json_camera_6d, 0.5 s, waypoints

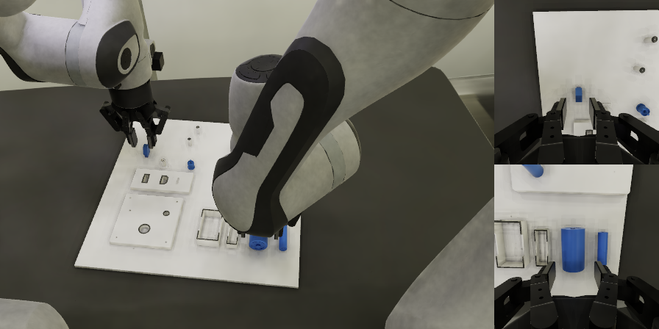R 22 109 770, 0 68 74, 100 5 -5, 47. L -212 -52 921, 0 68 73, 99 8 -8, 29. Camera 702, 0 -67 -74
{"right": {"position": [0.022, 0.109, 0.770], "rotation": [0.075, -0.736, 0.673, 0.997, 0.052, -0.054], "gripper": 0.047}, "left": {"position": [-0.212, -0.052, 0.921], "rotation": [0.116, -0.726, 0.678, 0.993, 0.084, -0.080], "gripper": 0.029}}

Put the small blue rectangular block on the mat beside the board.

{"right": {"position": [0.020, 0.123, 0.789], "rotation": [0.075, -0.735, 0.674, 0.997, 0.051, -0.056], "gripper": 0.047}, "left": {"position": [-0.210, -0.044, 0.939], "rotation": [0.112, -0.730, 0.674, 0.994, 0.080, -0.078], "gripper": 0.029}}
